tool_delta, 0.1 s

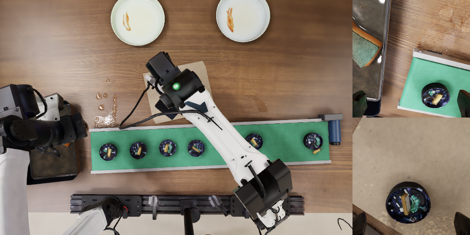R 0 684 73, -4 100 4, 62 -1 78, 83. L -301 611 -32, 0 100 -1, 95 0 31, 82. Camera 749, 0 100 1, 100 0 0

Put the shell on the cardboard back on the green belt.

R486497538502492500501 L500500500500500500501
